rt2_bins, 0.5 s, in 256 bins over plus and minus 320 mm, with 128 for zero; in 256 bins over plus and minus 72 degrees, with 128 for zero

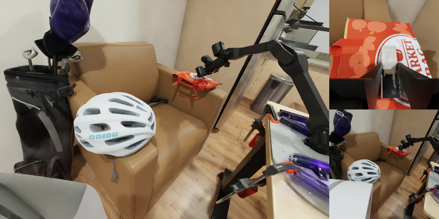R 594 -229 58, 65 -16 -74, -18 -98 6, 26. Camera 249 591 343, 47 -66 -58, -74 -65 14

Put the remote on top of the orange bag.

0 128 129 125 127 130 128 209
